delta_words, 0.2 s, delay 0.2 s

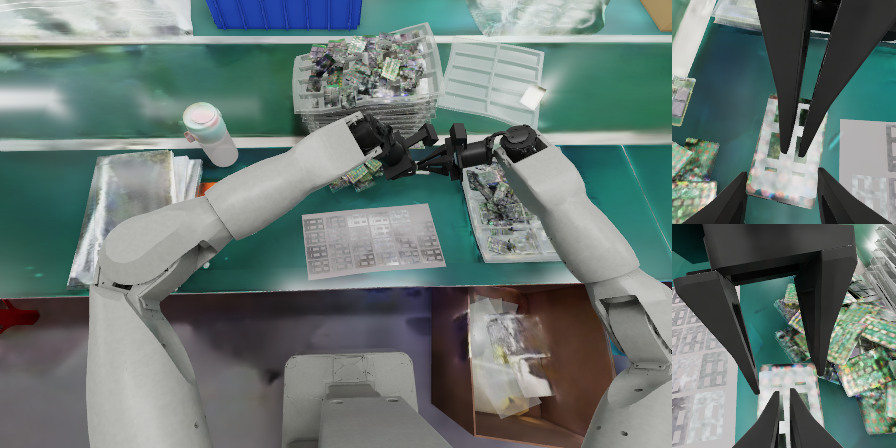R 238 592 388, -90 43 1, 3 5 100, 6. L 204 600 389, 65 75 14, 21 1 -98, 42. Camera 715, 2 94 35, 100 -2 0

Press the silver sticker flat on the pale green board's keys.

R right 26 up 28 near 2 tipright 1 open 1 L right 1 up 3 cw 1 tipright 1 close 12
